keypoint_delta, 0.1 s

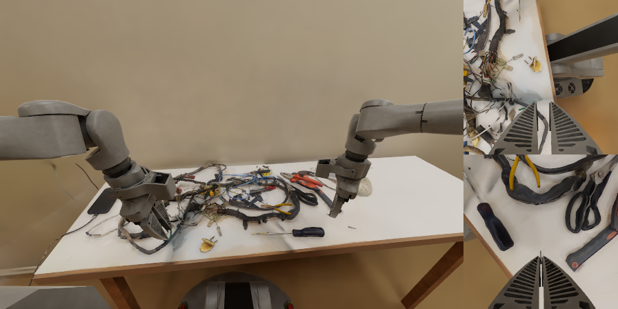R 371 526 484, 0 100 0, 47 0 88, 3. L -192 462 358, 20 97 9, -4 11 -99, 23. Base. Camera 576, 0 50 87, 100 0 0

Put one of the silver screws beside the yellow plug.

R457483491498500508493500501 L500500500500500496500500504 B500500500
